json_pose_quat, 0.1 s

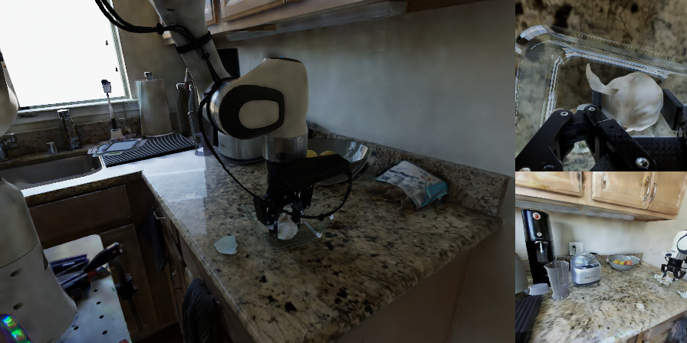R 464 -65 33, 0 1 -100, -100 1 0, 59. Camera 123 -492 386, 51 78 -37, 82 -56 -5
{"arm": {"position": [0.464, -0.065, 0.033], "rotation": [0.002, -0.703, 0.711, 0.004], "gripper": 0.059}}

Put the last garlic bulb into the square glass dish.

{"arm": {"position": [0.471, -0.069, 0.027], "rotation": [-0.001, -0.700, 0.714, 0.001], "gripper": 0.072}}
